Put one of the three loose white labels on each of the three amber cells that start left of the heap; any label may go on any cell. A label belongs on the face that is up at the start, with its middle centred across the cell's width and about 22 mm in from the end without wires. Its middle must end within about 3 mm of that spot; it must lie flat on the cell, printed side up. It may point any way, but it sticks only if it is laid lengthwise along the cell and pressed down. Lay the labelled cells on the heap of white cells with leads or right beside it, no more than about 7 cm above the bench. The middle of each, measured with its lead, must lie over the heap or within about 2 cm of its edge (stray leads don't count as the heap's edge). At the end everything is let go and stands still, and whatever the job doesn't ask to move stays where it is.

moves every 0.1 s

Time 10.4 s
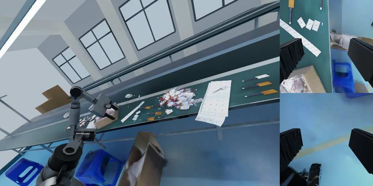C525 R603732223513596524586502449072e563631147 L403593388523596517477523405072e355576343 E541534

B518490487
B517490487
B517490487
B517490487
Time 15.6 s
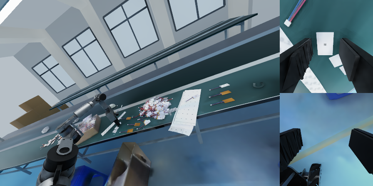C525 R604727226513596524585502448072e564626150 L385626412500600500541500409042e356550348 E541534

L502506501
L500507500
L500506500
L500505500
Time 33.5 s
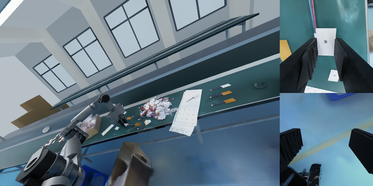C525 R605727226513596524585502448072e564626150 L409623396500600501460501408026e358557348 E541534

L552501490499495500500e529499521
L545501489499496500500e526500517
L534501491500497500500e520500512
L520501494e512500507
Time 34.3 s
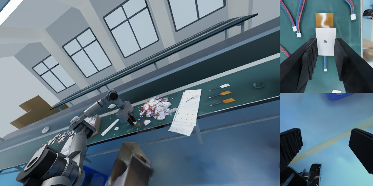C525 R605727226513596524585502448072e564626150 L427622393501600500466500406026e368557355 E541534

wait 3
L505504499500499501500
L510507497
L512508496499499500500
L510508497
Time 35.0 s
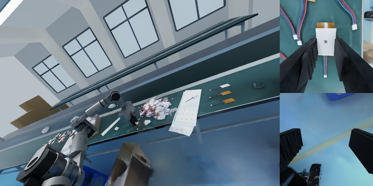C525 R605727226513596524585502448072e564626150 L431624392500600500467500406026e370557356 E541534

L505508498
L501508499
L500507500
L499506500
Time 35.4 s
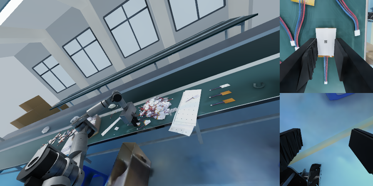C525 R605727226513596524585502448072e564626150 L432627391501600500467500405026e371557357 E541534

L499506500
L500505500
L500504499
L499504499
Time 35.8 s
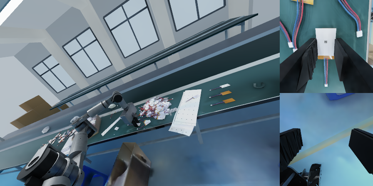C525 R605727226513596524585502448072e564626150 L432628391501600500467500405026e371557357 E541534

L500501500500500501510
L500498500500500501510
hold
hold
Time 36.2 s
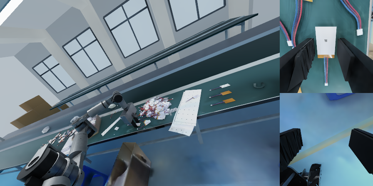C525 R605727226513596524585502448072e564626150 L432628391500600500467500405036e371557357 E541534

L500503500
L500505500
L499505499
L499504499
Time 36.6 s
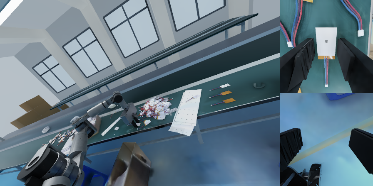C525 R605727226513596524585502448072e564626150 L432629391500600500467500405036e371557357 E541534

L500502500500500500489
L500502500500500500489
L500502500500500500495
R499501499 L499502500
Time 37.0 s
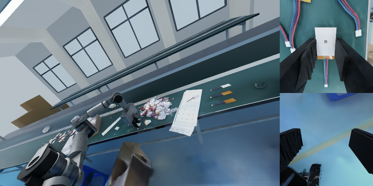C525 R605727226513596524585502448072e564626150 L433629391501600500467500405027e371557357 E541534

R499501499 L499502500
L499502500
R499502499 L500499500
R499502499 L500497500
L500492500
L500488500
L501487501
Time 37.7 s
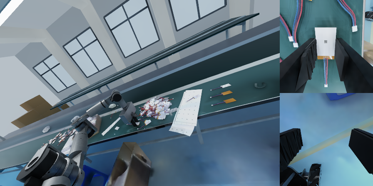C525 R605727226513596524585502448072e564626150 L432625391500600500468500405027e371557357 E541534

L501487501
L501487500
L501493500
hold
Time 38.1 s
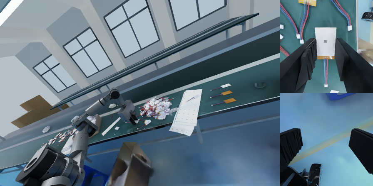C525 R605727226513596524585502448072e564626150 L432621391500600500468500405027e372557357 E541534

hold
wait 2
L503501502e504500502
L510501508499498500500e513500506
L520501516499495500500e524499511
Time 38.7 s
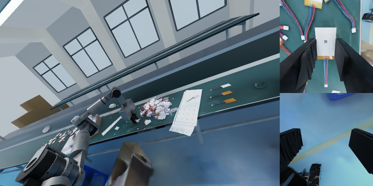C525 R605727226513596524585502448072e564626150 L435621394500600499470499405027e376556359 E541534

L529502521499494500500e535498514
L536502524499493500500e543497514
L542502525499491500500e550496513
L544501525499491500500e554496510
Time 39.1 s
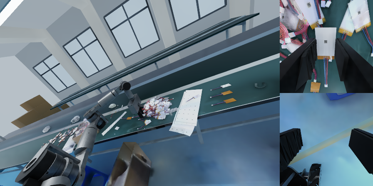C525 R605727226513596524585502448072e564626150 L450621405500600498482498402027e393555364 E541534

L544499522500491500500e555495507
L542498518501491500500e553495503
L538498514501492501500e549495499
L532498510501494501500e542495497
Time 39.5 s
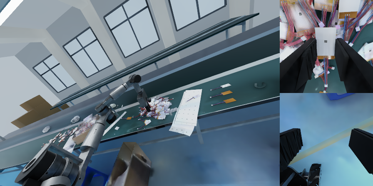C525 R605727226513596524585502448072e564626150 L466620412500600499494499400027e413553366 E541534

L524498507501495500500e531497497
L514499504501497500500e518499498
L505500501e507500499
hold
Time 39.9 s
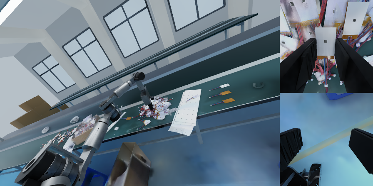C525 R605727226513596524585502448072e564626150 L471619414500600500498500400027e420552365 E541534

hold
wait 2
L500505500
L500508500
L500508499499499500500
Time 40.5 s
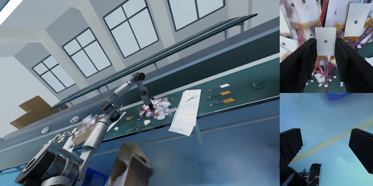C525 R605727226513596524585502448072e564626150 L471620414501600500498500400027e420552365 E541534

L500507499
L500505500
L500504500
L500505500
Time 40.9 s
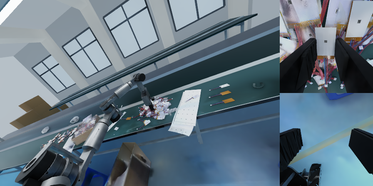C525 R605727226513596524585502448072e564626150 L471622414501600500499500400027e420553365 E541534

L499505500
L499503499500500500508
L500502499500500500508
L500500500
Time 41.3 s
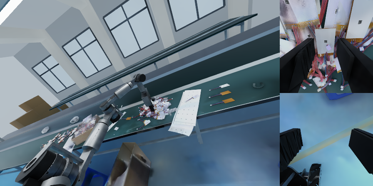C525 R605727226513596524585502448072e564626150 L471623414501600500499500400035e420553365 E541534

hold
L500494500499500500506
L500489500499500500506
L501491500
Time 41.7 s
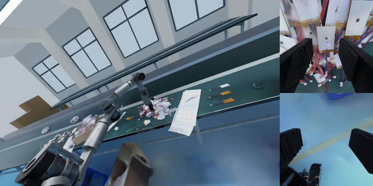C525 R604727226513596524585502448072e564626150 L471620414500600499499499400041e421552365 E541534

L501496500
hold
hold
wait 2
L495502501500501500500e495501501
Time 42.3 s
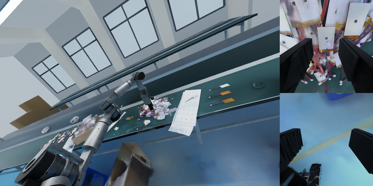C525 R605727226513596524585502448072e564626150 L471620414500600499499499400041e420552365 E541534

L481503505500504500500e484502503
L463503509500507500500e469504504
L446504511499510500500e456505504
L431505511499512500500e445506501
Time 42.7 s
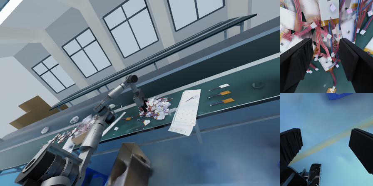C525 R605727226513596524585502448072e564626150 L454620417501600499485499401041e406553365 E541534

L420505508499513499500e435507496
L413505502500515499500e429507489
L409505496500516500500e427507482
L409504489500516500500e430507475
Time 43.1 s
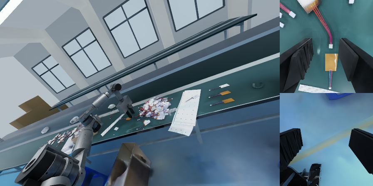C525 R605727226513596524585502448072e564626150 L418622416501600498461499408041e378556359 E541534

L414504482501514500500e433507469
L422503478501513500500e440507465
L432502476500512500500e451505465
L444502477500510500500e461504468
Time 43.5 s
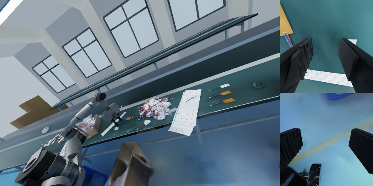C525 R604727226513596524585502448072e564626150 L387623407501600499443500418041e356558346 E541534

L460502482501508500500e472503474
L477501489501504501500e484502484
L491500495e494501494
hold
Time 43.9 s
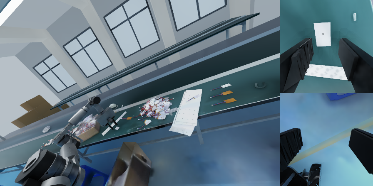C525 R605727226513596524585502448072e564626150 L379623403500600500439500421041e349559340 E541534

hold
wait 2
L502506500500498500500
L504510500499497500500
L504510499499497500500
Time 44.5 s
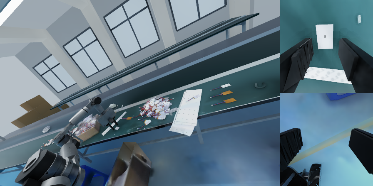C525 R605727226513596524585502448072e564626150 L380625403500600500441500419041e349559340 E541534

L504509499500497500500
L501508499
L500508499
L500507500
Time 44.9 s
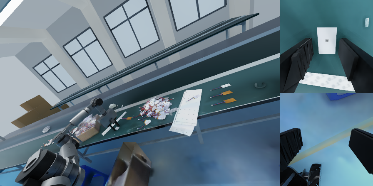C525 R605727226513596524585502448072e564626150 L381628403500600500442501418041e349558340 E541534

L500505500
L500504500
L500503500
L500503499499500500484
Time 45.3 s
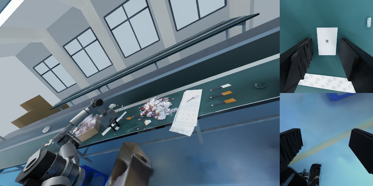C525 R605727226513596524585502448072e564626150 L381629403500600500442500418036e349558340 E541534

L500502499499500500484
L500502499500500500494
hold
R500501498
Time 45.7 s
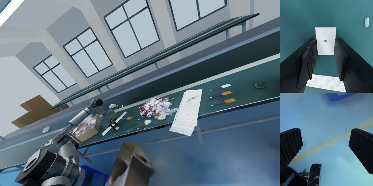C525 R605727226513596524585502448072e564626150 L381629403501600500443501418026e349558340 E541534

hold
R499501498 L500498500
R499501498 L501496500
L501492500
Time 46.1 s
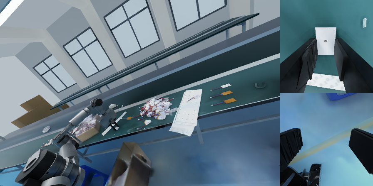C525 R605727226513596524585502448072e564626150 L380627402501600500443500418026e349558339 E541534

L500488500
L501488501
L501494501
hold
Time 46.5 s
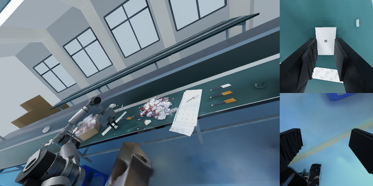C525 R605727226513596524585502448072e564626150 L380623402501600500443500418026e350559340 E541534

hold
hold
L507501506499498500500e507500508
L523501521499493500500e524498522
L543500535500488500500e542497536
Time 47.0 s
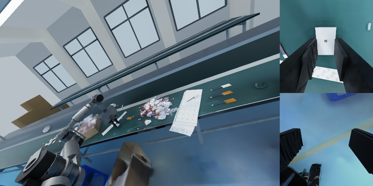C525 R605727226513596524585502448072e564626150 L386623408501600499450500414026e356558346 E541534

L555499539500487500500e554496539
L554498534500488500500e553495534
L538497522501492501500e538496521
L517500508500497501500e516500508
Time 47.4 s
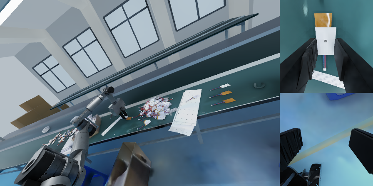C525 R605727226513596524585502448072e564626150 L405622421501600501462501407026e373556358 E541534

L504502501
L500501499
hold
hold
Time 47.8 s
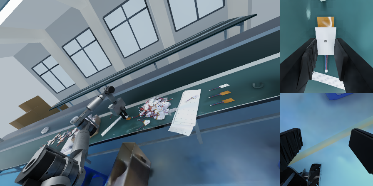C525 R605727226513596524585502448072e564626150 L405622421500600500463500407026e373556358 E541534

hold
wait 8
L503505498
L507510496
L508511495
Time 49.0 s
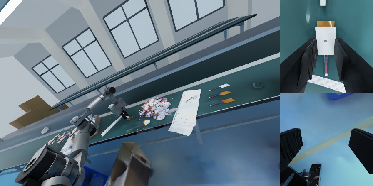C525 R605727226513596524585502448072e564626150 L407624420500600500464500407026e373556358 E541534

L505508496
L501506498
L499507499
L499507499
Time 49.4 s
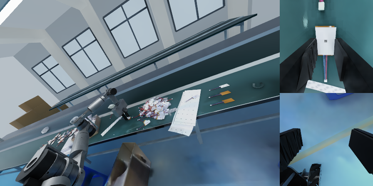C525 R605727226513596524585502448072e564626150 L408627419500600500463500407026e373557358 E541534

L499507499
L499506500
L499505500
L499504499
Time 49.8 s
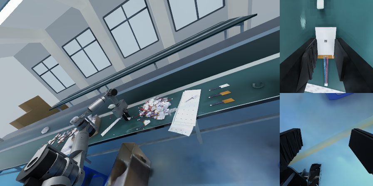C525 R605727226513596524585502448072e564626150 L408628419500600500463500407026e373557358 E541534

L499504499
L499501500500500500509
L499499500500500500509
hold
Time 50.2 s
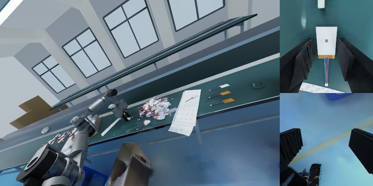C525 R605727226513596524585502448072e564626150 L408628419501600501463501407035e373557358 E541534

hold
L499502499
L499504499
L499504500
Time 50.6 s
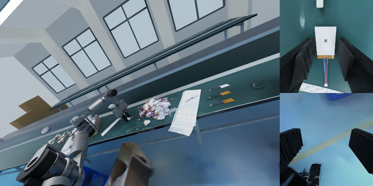C525 R605727226513596524585502448072e564626150 L408629419501600501463501407035e372557357 E541534

L500504500
L500503499500500500490
L499503499500500500490
L499502499
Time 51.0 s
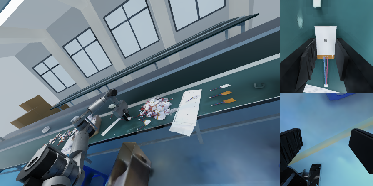C525 R605727226513596524585502448072e564626150 L408629419501600501463501407027e372557358 E541534

hold
L499502500
L500502500
L500499500
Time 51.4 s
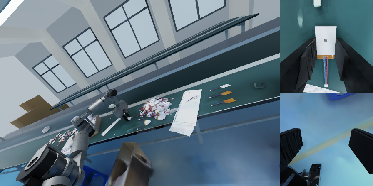C525 R605727226513596524585502448072e564626150 L408629419501600501463501407027e372557357 E541534

L499497500
L500492500
L500488500
L501487500
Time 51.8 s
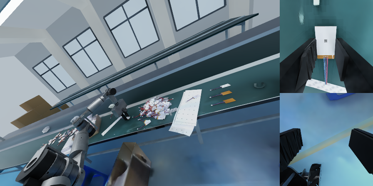C525 R605727226513596524585502448072e564626150 L407625419500600500464500407027e372556357 E541534

L501489500
L500495500
hold
hold
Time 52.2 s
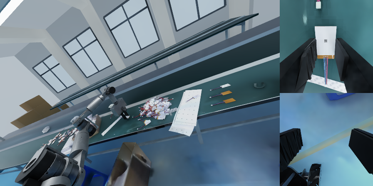C525 R605727226513596524585502448072e564626150 L407623419501600500464501407027e374556358 E541534

hold
L508500503500498500500e507500504
L528499509501495500500e523499510
L554498514502491500500e543497516
L575498515503488500500e560496518
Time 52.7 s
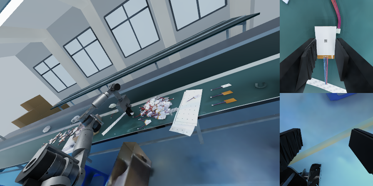C525 R605727226513596524585502448072e564626150 L423621423501600503474503403027e385555362 E541534

L588497511503486500500e571495515
L592497504503486500500e574495509
L586497497504488499500e567496502
L569498493503491499500e552498498
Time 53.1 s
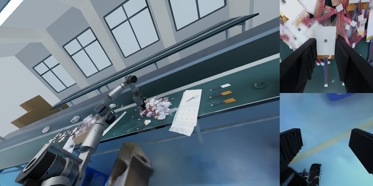C525 R605727226513596524585502448072e564626150 L458620425501600508494508400027e411553366 E541534

L542499494501495499500e534499497
L517500497e514500498
L503501499
L499502500
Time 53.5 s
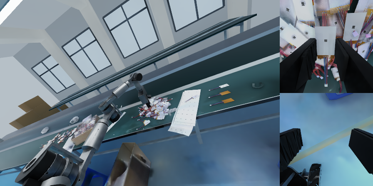C525 R605727226513596524585502448072e564626150 L466619425501600509497509400027e419553365 E541534

L499502500
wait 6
L499506500500499501500
L499511500
L499510500
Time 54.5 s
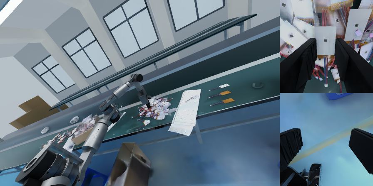C525 R605727226513596524585502448072e564626150 L465621425501600509499509400027e419554365 E541534

L499508500
L499505500500500500508
L499502499500500500508
L499500499
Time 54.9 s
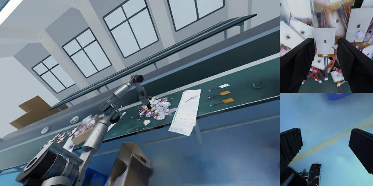C525 R605727226513596524585502448072e564626150 L465622425500600509499509400035e419554365 E541534

L499500500
L499495500500500500506
L499491500500500500506
L500488501500500500533
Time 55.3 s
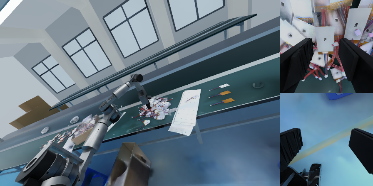C525 R605727226513596524585502448072e564626150 L465620424500600509499509400052e419553365 E541534

L500487500500500500531
L500486500500500500508
L500487500
L500487500
